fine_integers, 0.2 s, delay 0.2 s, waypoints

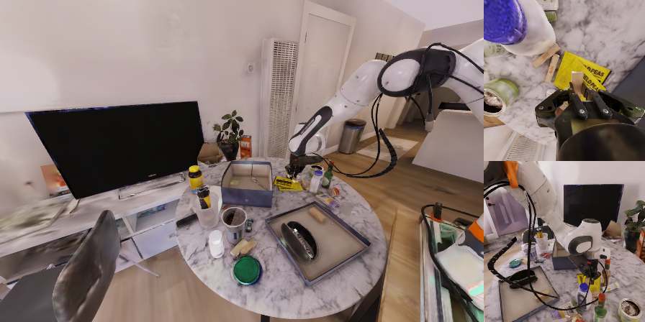R 625 -178 56, 5 -1 -100, 44 90 1, 25. Camera 260 602 582, 65 -61 -45, -69 -72 -2
62526,-17762,5568,6934,30157,18,2495

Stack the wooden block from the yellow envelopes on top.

52269,-9069,13056,7043,30406,-95,0
